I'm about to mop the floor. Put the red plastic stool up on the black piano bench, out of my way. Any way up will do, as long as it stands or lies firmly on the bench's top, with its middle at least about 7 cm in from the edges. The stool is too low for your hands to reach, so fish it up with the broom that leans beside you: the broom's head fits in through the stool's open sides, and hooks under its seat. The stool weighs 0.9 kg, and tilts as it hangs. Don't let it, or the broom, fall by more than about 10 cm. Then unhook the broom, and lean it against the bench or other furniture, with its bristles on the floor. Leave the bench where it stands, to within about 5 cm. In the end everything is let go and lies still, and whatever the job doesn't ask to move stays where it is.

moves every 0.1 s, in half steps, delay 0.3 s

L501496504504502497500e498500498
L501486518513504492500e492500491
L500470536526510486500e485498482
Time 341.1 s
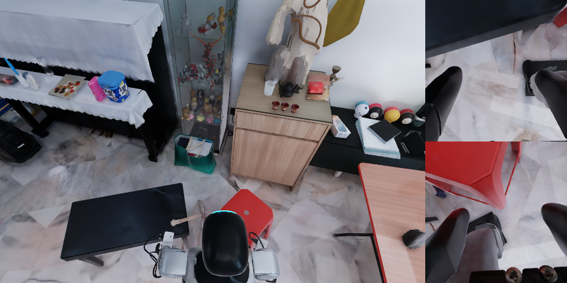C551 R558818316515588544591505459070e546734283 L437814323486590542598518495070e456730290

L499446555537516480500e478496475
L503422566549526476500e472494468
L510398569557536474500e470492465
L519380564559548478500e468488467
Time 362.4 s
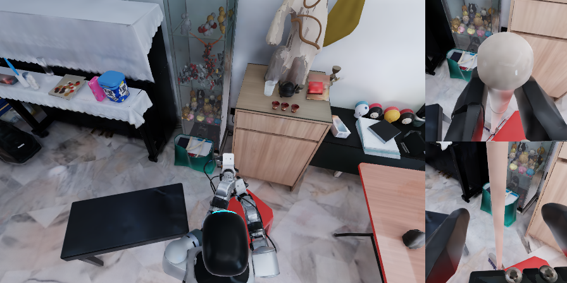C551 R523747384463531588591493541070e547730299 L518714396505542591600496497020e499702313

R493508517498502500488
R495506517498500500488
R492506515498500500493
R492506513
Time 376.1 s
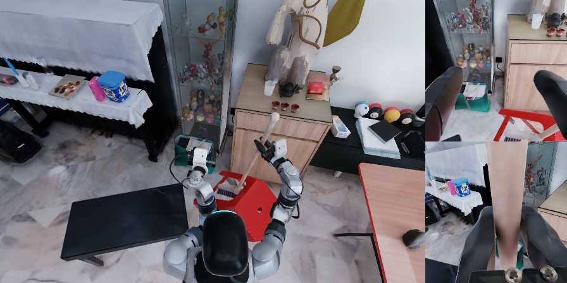C551 R545663383453502588588504547018e564695320 L493678384519520596598500480068e497701316

R509448490519502503490
R509446490519502503490 L498498500502502500500
R509446490518502501490
R509446490518500501490
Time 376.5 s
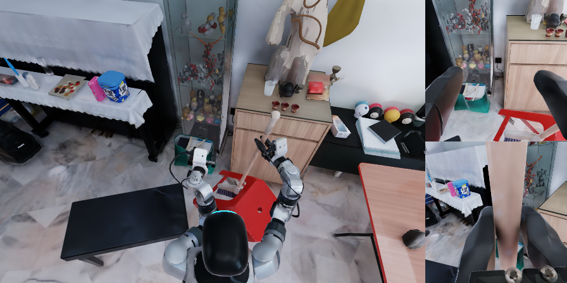C551 R545662383454502589588504546018e564694321 L493678384520520596598500480068e497701316

R511448490517500503490 L500500500502502500500
R509448490517500503490
R508444488519502503490 L498500502
R508448488519502503490
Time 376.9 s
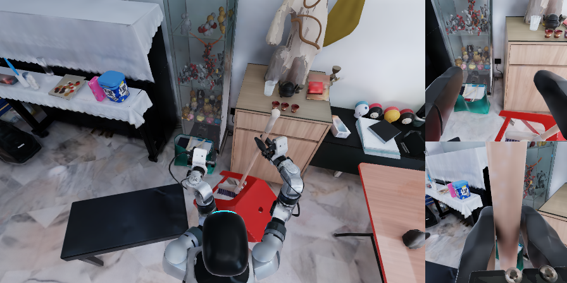C551 R545660383454501589589504546018e564693321 L493678384521519596598500479068e496701316

R511452490517502503490
R511456490516502501490e511490494
R511456490516502501490
R508458488516502501490
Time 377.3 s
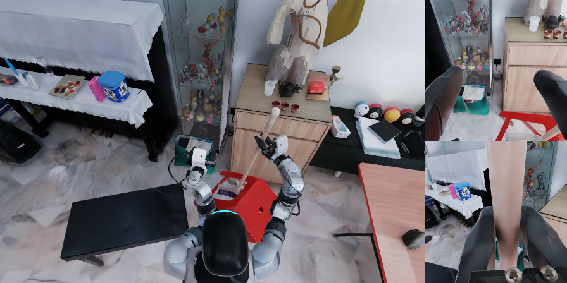C551 R545658383453500588588504547018e564691321 L493678384522518596598499478068e496701316

R511460490517502503490
R509462490517500503490
R505470491512500502490
R503480495508500501490
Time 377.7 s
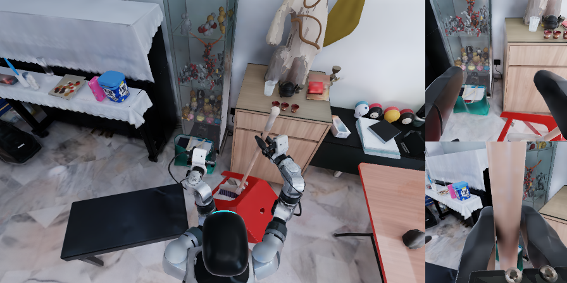C551 R545657383454500589589503546018e565691321 L493678384522518596598500478068e496701316

R502494498
hold
hold
R500504502
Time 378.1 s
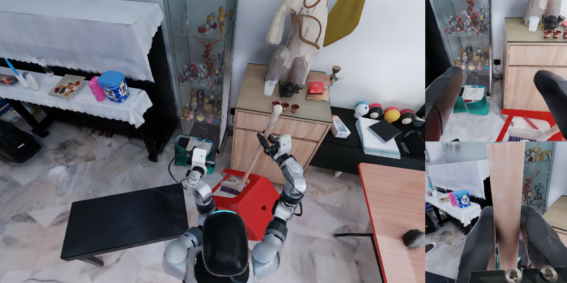C551 R546652382454493589589501546018e565690321 L493678384522518596598500478068e496701316

hold
R500504502
hold
hold
